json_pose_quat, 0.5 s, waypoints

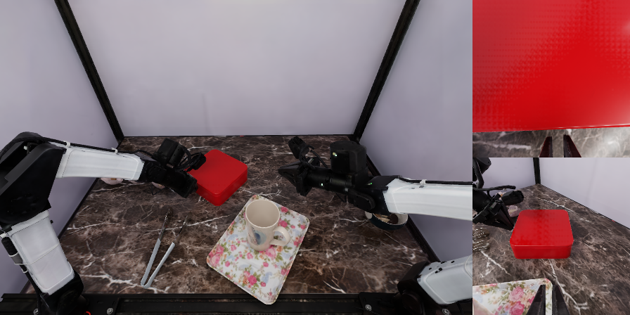R 305 -132 192, 60 73 -33, 77 -63 0, 8. L 359 156 60, 44 -35 -83, -63 -78 0, 11. Camera -171 -3 652, 76 1 -65, 0 -100 -1
{"right": {"position": [0.305, -0.132, 0.192], "rotation": [0.249, -0.738, -0.348, -0.522], "gripper": 0.008}, "left": {"position": [0.359, 0.156, 0.060], "rotation": [0.098, 0.901, -0.318, 0.277], "gripper": 0.011}}

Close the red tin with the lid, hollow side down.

{"left": {"position": [0.374, 0.143, 0.042], "rotation": [0.100, 0.898, -0.322, 0.281]}}
